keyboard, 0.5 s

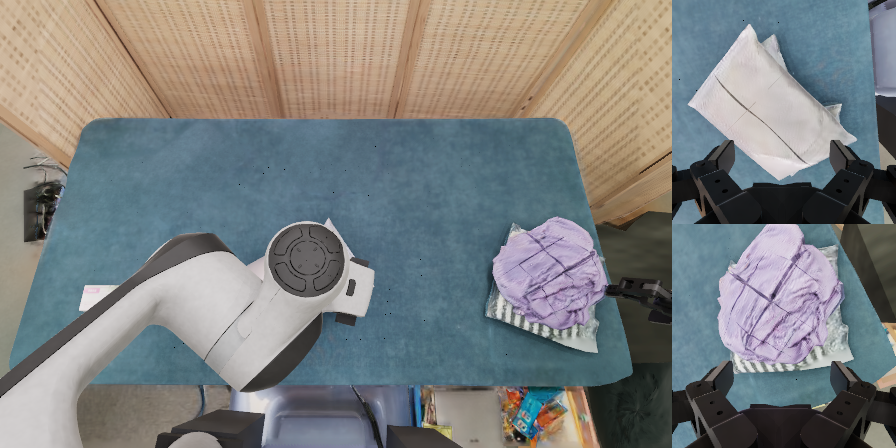R 518 643 97, -13 97 23, 87 22 -44, 85. L -51 641 124, -8 99 11, -24 9 -97, 85. Camera 873, 0 93 36, 100 0 0

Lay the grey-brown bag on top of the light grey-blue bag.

R> x1 L> r1
